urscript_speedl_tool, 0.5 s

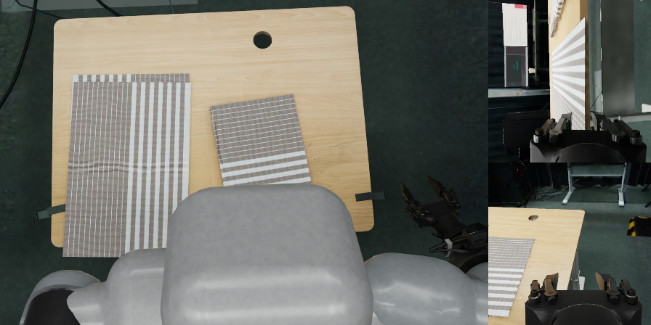R 373 1297 214, -24 63 74, 97 7 25, 61. L -290 1491 54, 2 27 96, -1 96 -27, 33. Camera 1502, 0 98 20, 100 0 0

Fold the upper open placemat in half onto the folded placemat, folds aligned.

speedl(in_tool([0.000, 0.000, 0.000, 0.00, 0.00, 0.00]), a=5) # right
rq_move(83) # right
speedl(in_tool([0.002, -0.078, 0.028, 0.04, -0.01, -0.01]), a=5) # left
rq_move(164) # left
